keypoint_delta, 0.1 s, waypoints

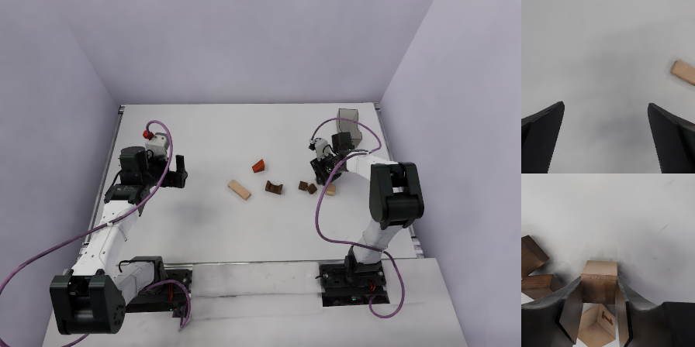R 257 933 531, -30 89 36, 80 2 60, 30. L -264 784 466, 22 57 79, 97 -8 -21, 91. Camera 952, 2 86 51, 100 -3 0

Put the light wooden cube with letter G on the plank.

R485451501512498515491496498 L500500500
